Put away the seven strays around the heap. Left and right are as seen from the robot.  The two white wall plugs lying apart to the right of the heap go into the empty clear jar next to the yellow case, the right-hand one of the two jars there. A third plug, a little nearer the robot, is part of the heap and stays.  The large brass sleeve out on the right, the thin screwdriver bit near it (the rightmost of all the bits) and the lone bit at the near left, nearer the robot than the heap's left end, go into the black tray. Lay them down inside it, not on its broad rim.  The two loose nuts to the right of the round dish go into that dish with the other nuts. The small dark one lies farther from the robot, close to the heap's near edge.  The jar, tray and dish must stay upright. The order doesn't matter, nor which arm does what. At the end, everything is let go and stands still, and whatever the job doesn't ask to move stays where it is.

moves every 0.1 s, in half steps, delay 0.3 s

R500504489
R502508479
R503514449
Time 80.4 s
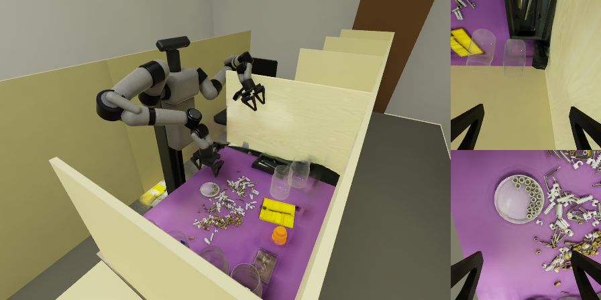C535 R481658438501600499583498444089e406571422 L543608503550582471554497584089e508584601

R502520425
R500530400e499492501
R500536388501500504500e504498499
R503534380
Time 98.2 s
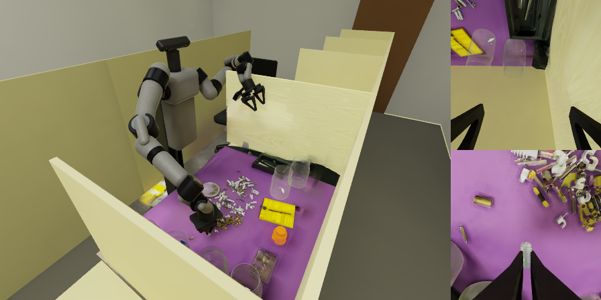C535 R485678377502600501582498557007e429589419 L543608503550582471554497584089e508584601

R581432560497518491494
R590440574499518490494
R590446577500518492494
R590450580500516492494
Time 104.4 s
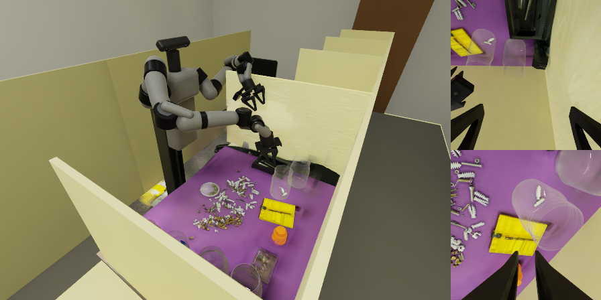C535 R544647437523597492597477503020e444582425 L543608503550582471554497584089e508584601

R366582463504506516500
R367580470506506514500
R363570469506506514500
R356562468506506514500
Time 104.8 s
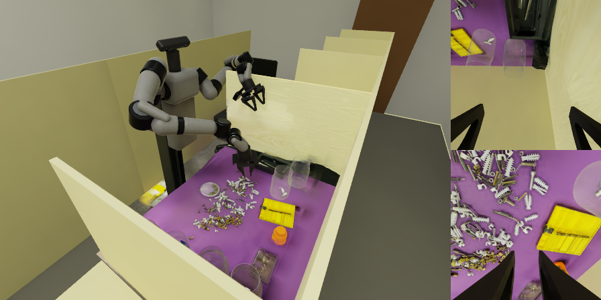C535 R518661430515599494599485499024e427579421 L543608503550582471554497584089e508584601

R357540466506506514500
R362522468504508516500
R394518475503506511500
R424524482501504507500
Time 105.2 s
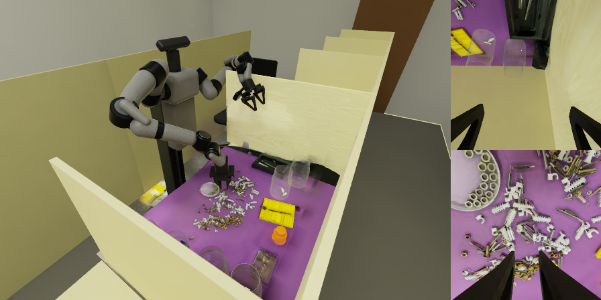C535 R492672425506600498600494496024e412576421 L543608503550582471554497584089e508584601

R460530491
R477540500
R489528500
R493514501
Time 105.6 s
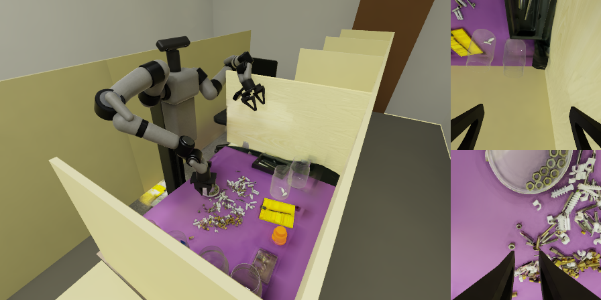C535 R477676421502600499600498493024e404571422 L543608503550582471554497584089e508584601

R496504501
R496504501
R494504500
R494504500
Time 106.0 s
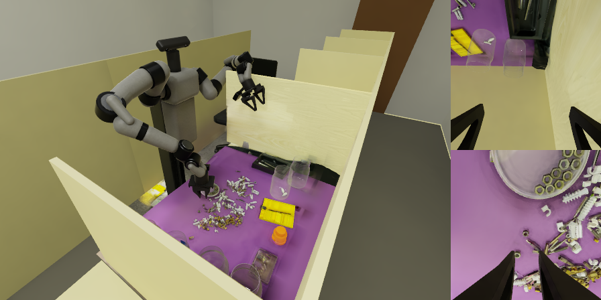C535 R476679421501600500600499493024e404573422 L543608503550582471554497584089e508584601

R497502500
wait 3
R499514499
R499524499500504500500
R499540501
R499548504501506501500
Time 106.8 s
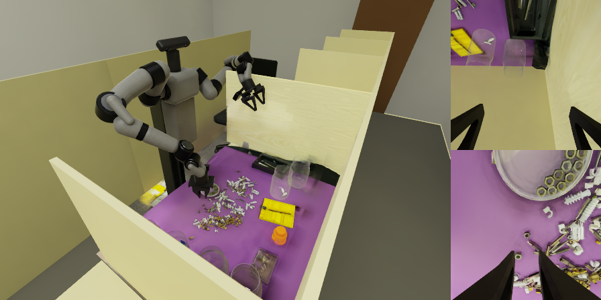C535 R476680421501600499600499493024e405574422 L543608503550582471554497584089e508584601

R500542503
R504532504
R504520501
R503514500
